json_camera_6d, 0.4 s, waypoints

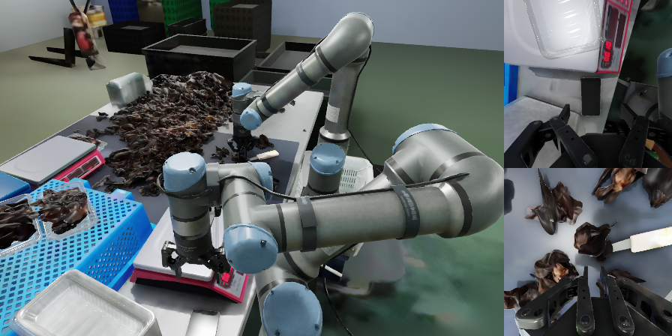R -43 -54 1397, -1 83 56, 97 -13 20, 24. L -122 255 725, 0 83 56, 99 6 -8, 87. Camera 800, 0 -83 -56
{"right": {"position": [-0.043, -0.054, 1.397], "rotation": [-0.235, -0.551, 0.801, 0.972, -0.126, 0.199], "gripper": 0.024}, "left": {"position": [-0.122, 0.255, 0.725], "rotation": [0.101, -0.557, 0.824, 0.995, 0.060, -0.081], "gripper": 0.087}}

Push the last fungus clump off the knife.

{"right": {"position": [-0.046, -0.025, 1.413], "rotation": [-0.207, -0.553, 0.807, 0.978, -0.112, 0.174], "gripper": 0.024}, "left": {"position": [-0.121, 0.254, 0.727], "rotation": [0.103, -0.558, 0.823, 0.995, 0.061, -0.084], "gripper": 0.087}}
